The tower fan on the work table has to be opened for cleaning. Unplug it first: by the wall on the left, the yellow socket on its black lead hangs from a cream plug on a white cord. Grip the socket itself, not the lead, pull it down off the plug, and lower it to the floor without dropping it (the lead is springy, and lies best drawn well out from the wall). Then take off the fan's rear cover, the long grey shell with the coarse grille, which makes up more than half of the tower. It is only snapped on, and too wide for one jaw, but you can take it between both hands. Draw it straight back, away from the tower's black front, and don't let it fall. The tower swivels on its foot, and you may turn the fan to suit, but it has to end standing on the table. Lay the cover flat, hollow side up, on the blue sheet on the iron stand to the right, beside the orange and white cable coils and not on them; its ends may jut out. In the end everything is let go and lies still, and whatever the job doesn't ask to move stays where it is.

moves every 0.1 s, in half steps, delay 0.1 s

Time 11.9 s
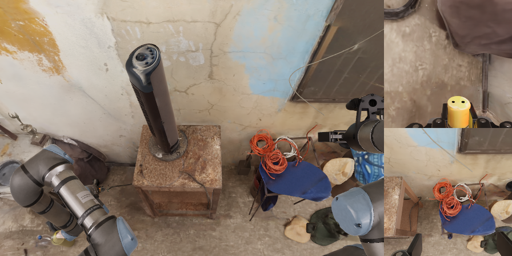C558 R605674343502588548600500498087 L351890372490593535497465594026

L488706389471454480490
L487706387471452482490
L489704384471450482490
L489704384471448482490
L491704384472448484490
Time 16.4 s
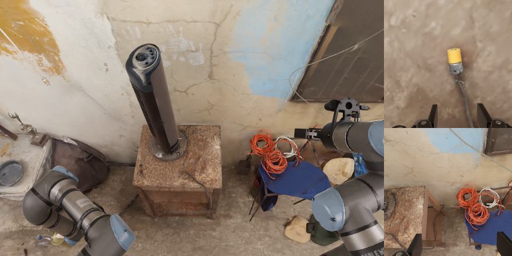C558 R587686353484583553598520498087 L357933347525597492437523574047

R394568550508500533484 L573308583478482458490
R393568548508500533484 L573308583479484460492
R393568546508500533485 L573308583479484462490
R393566544506500533486 L574308585479484462492
R393566542506500531485 L573308583479484464491
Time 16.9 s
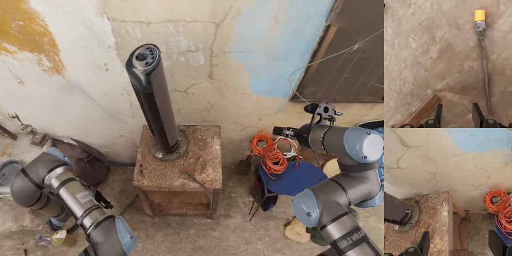C558 R571696361470577557593537499071 L368904360546588485438544565037

R393566542506500531486 L573306583479484464492
R394566540506500531486 L573306583479482464491
R394566538506500533487 L575306583479482464492
R394564536504500534486 L575306581480482466491
R393564534504500534487 L575306581480482466492
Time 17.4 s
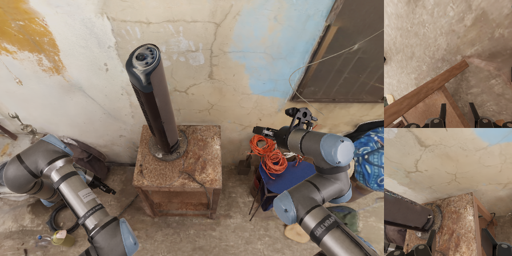C558 R555705368458568560586552501051 L379876372563575480442562553027

R393564532504500534486 L575306581480482466491
R393564532504500532486 L575306581478482469492
R393564530504498532485 L575306579478482469491
R395564528504498532486 L575304579478482469492
R394564526504498534485 L575304579478484469491
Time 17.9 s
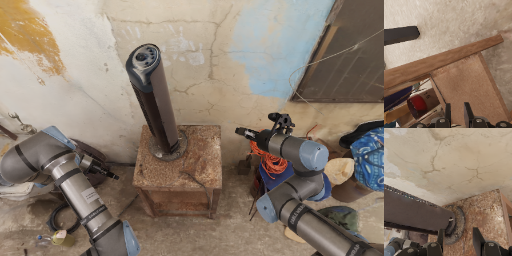C558 R539714373447559561575566502037 L391847383577561479450577540018

R394564524504498534485 L577304579478484469492
R394564524504498534485 L577304577478484471491
R394564522502498534485 L577304577478484471492
R396564520502498534485 L577304577476482471491
R394564520505500536486 L577304577476482471493
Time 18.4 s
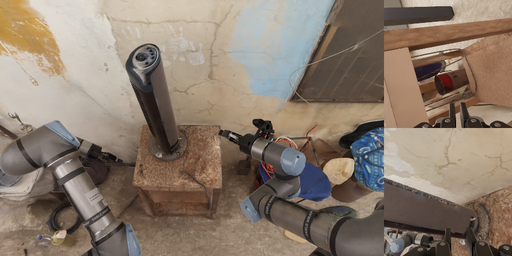C558 R523724377437547562563578504015 L402819395587545480461588526008

R394564520505500536486 L576304575476482473493
R393566518505500538486 L576304575476482473494
R395568518507498537492 L576304575476484473500
R395570516507498537493 L576304575476484473500
R397570513507498539500 L578304573477482475500
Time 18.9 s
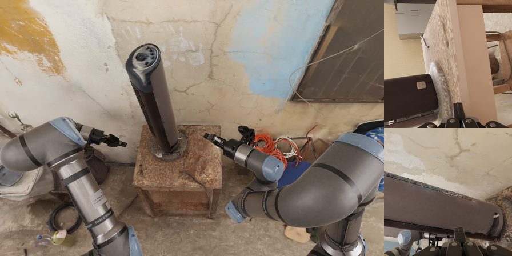C558 R507733380429533563547588507001 L414790406594529483473595512001

R397572511507498541500 L578304573477482475500
R398574509508498543500 L578304573475482475500
R400574507510498543500 L578304571475482477500
R414566505509498539500 L569326562477484481500
R428558503509498535500 L559350553482486484500
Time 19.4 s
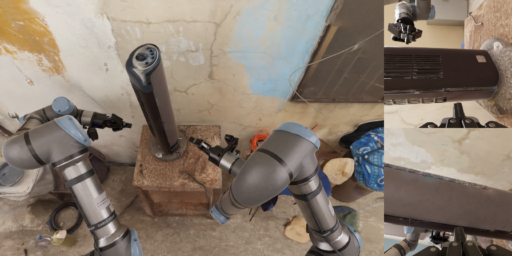C558 R491744382424514563527596511001 L425761416598515489485599497001

R450542500505498526500 L541394537487490490500
R470528500502498516500 L527432525493492493500
R484516500501498508500 L516460514496496497500
R492510499 L507478507
R496506499 L504488503
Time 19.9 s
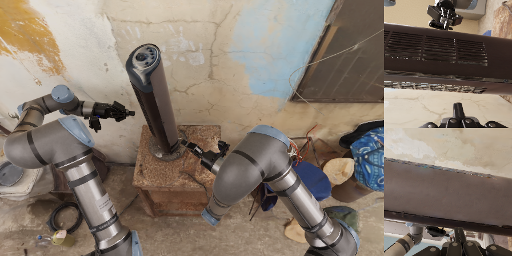C558 R486749382422504562516598514001 L430749421599510493490599490001

R498504498 L502492502
L502494502
hold
hold
hold
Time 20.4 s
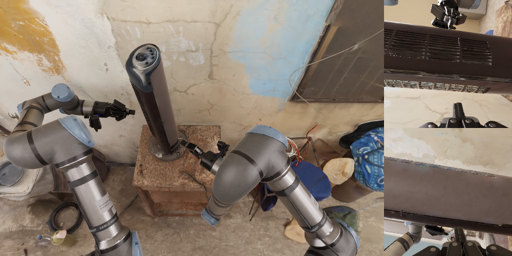C558 R485749382422504562516598514001 L431748421599510493490599490001

hold
hold
hold
hold
hold
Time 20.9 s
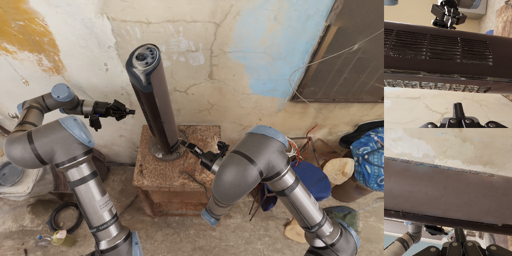C558 R485749382422504562516598514001 L431748421599510493490599490001

hold
hold
hold
hold
hold
